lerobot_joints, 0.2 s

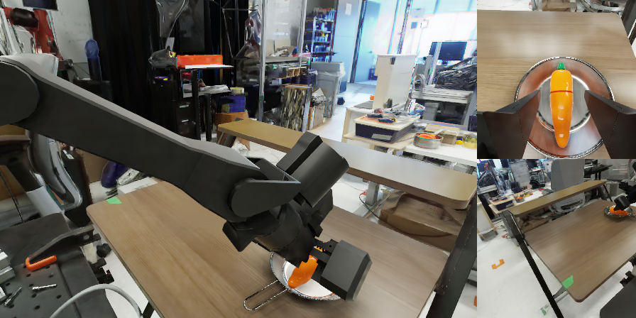R joints -16 142 109 -17 -14 -15, 604 -132 43, 67 6 -74, 8 -100 -1, 55. Camera 290 -321 349, 60 70 -37, 76 -65 0
{"j1.pos": -16.2, "j2.pos": 141.6, "j3.pos": 108.7, "j4.pos": -17.0, "j5.pos": -14.2, "j6.pos": -15.1, "grip.pos": 64}

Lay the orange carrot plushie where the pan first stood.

{"j1.pos": -15.8, "j2.pos": 143.1, "j3.pos": 108.5, "j4.pos": -14.9, "j5.pos": -13.0, "j6.pos": -13.7, "grip.pos": 64}
